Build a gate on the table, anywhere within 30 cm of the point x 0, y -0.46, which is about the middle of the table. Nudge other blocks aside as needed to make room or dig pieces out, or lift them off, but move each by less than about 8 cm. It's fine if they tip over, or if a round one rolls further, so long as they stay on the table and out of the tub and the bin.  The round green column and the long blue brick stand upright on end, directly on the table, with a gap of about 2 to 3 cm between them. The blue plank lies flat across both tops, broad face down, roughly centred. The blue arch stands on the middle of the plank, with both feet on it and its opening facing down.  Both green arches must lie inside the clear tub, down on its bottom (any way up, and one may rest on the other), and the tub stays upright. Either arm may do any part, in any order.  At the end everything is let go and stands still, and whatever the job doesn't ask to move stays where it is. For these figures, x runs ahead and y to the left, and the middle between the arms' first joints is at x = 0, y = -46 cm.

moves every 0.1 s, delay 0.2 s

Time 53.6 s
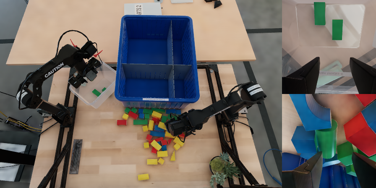C565 R552755326474589538413495451036 L426724380499600502435501424039

R503506502
R502505502
R501504502
R501503501
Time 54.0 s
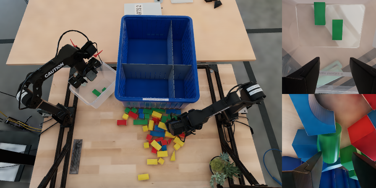C565 R553757327474589538413495451036 L426724380499600502435501424039

R502504501
R502503501
R501503501
R501503501
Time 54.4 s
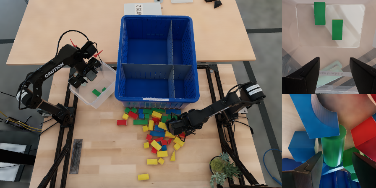C565 R553758327474589538413495451036 L426724380499600502435501424039

R501503501
R501502500
R501502500
R501502501
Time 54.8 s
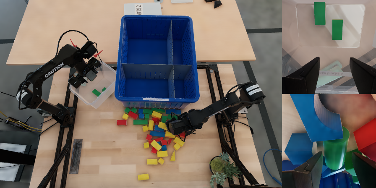C565 R553759328474589538413495451036 L426724380499600502435501424039

R501503501
R501502500
R501503501
R501503501
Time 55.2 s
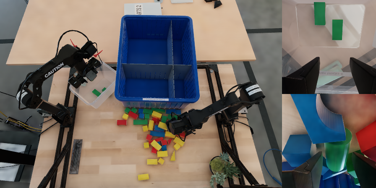C565 R554760328474589538413495451036 L426724380499600502435501424039

R501502501
hold
hold
hold
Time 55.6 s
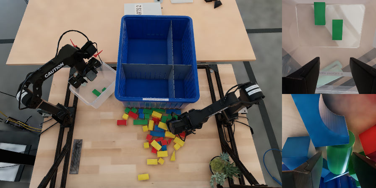C565 R554761328474589538413495451036 L426724380499600502435501424039

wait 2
R500501500500499500464
R500501500500499500464
R500500500500500500474
R500500500500501500474
